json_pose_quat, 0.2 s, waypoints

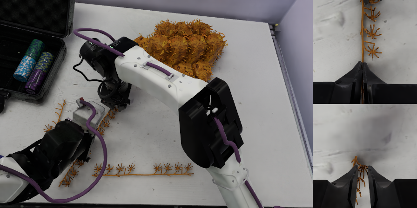R 367 8 27, 25 -9 -97, -23 -97 3, 17. L 273 76 22, 72 -40 -56, -49 -87 0, 3. Camera 3 1 717, 47 -14 -87, -5 -99 13
{"right": {"position": [0.367, 0.008, 0.027], "rotation": [0.030, 0.985, -0.114, 0.128], "gripper": 0.017}, "left": {"position": [0.273, 0.076, 0.022], "rotation": [0.117, 0.855, -0.222, 0.454], "gripper": 0.003}}

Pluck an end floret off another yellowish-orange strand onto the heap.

{"right": {"position": [0.368, 0.008, 0.040], "rotation": [0.024, 0.985, -0.115, 0.130], "gripper": 0.009}, "left": {"rotation": [0.118, 0.854, -0.222, 0.455], "gripper": 0.000}}
